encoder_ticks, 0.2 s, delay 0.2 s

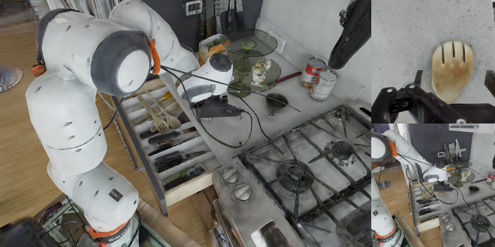R joints 3 4 -2 -139 36 155 -73, 541 29 21, 24 24 -94, -68 74 2, 80. Camera -89 -359 779, 52 41 -75, 62 -78 0
2082,2093,2028,462,2457,3811,1214,80

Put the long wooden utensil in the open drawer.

2086,2111,2035,462,2480,3839,1198,80
